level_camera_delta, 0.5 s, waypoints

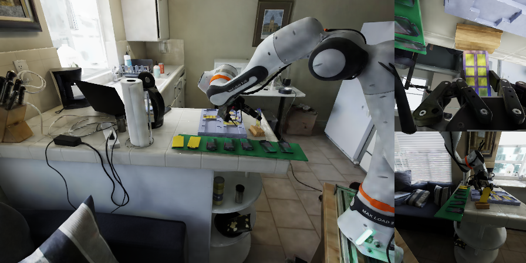R 304 373 901, 83 56 4, -14 14 98, 48. Camera 460, 0 45 89, 100 -1 0

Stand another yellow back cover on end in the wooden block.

R500522499500501501460
